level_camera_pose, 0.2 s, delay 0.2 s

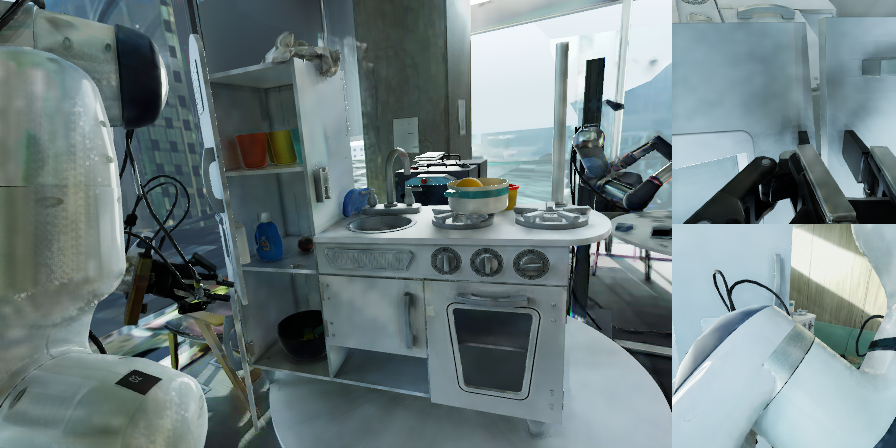R -271 307 747, 89 39 21, -40 92 -3, 30. Camera 220, -2 24 97, 99 10 0
R432577437589539521460592497030

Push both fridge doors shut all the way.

R450578442587505549494600500029
